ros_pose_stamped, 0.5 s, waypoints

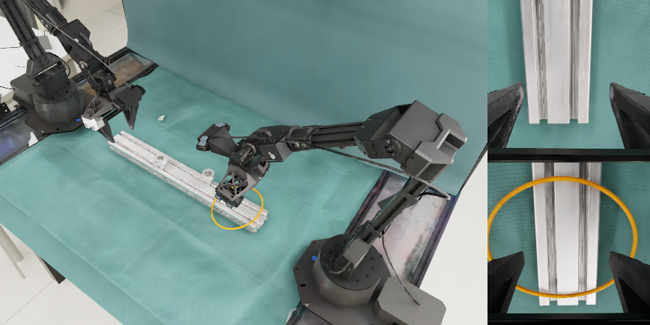R 22 -178 79, 2 22 -97, 100 2 3, 64. L 9 209 76, 0 -22 -98, -100 -2 1, 64. Camera -460 -528 815, 56 39 -73, 58 -81 1
right_pose: {position: {x: 0.0224, y: -0.1781, z: 0.0787}, orientation: {x: -0.696, y: -0.710, z: -0.088, w: 0.070}}
right_gripper: {position: 0.0636}
left_pose: {position: {x: 0.0094, y: 0.2093, z: 0.0761}, orientation: {x: 0.709, y: -0.697, z: 0.075, w: 0.078}}
left_gripper: {position: 0.0636}

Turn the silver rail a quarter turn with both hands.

right_pose: {position: {x: 0.0240, y: -0.1767, z: 0.0250}, orientation: {x: -0.702, y: -0.712, z: -0.008, w: 0.003}}
left_pose: {position: {x: 0.0183, y: 0.1978, z: 0.0266}, orientation: {x: 0.715, y: -0.699, z: 0.000, w: 0.002}}
